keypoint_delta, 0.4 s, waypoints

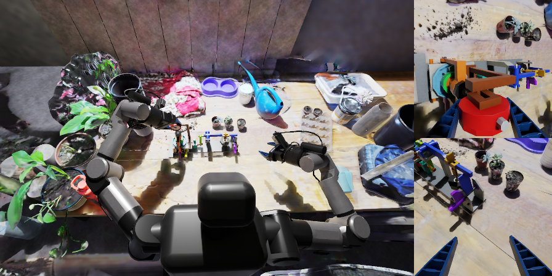R 305 983 521, -52 64 56, 73 0 68, 65. L -152 920 610, 49 83 28, 85 -52 4, 54. Camera 1154, 1 86 51, 100 -1 0

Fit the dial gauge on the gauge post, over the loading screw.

R500500500497500497503500503 L500512500465523499535480502
